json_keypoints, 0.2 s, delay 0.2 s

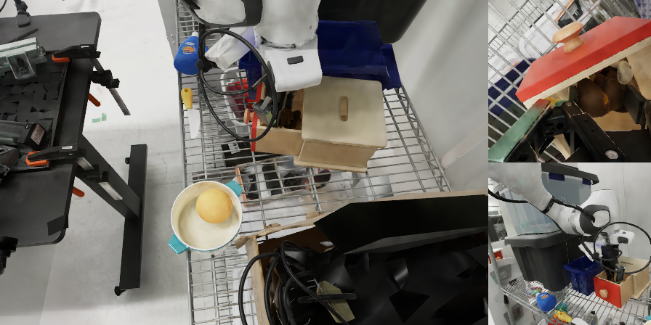R 755 -63 73, 7 0 -100, 62 78 5, 51. Camera 658 -428 584, 3 45 -89, 100 -6 0
{"arm": {"points": [746.4, -63.2, 192.4, 733.0, -90.8, 71.0, 777.2, -34.7, 74.4]}}

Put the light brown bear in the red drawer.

{"arm": {"points": [741.6, -63.3, 223.6, 728.3, -90.7, 102.2, 772.3, -34.9, 105.6]}}
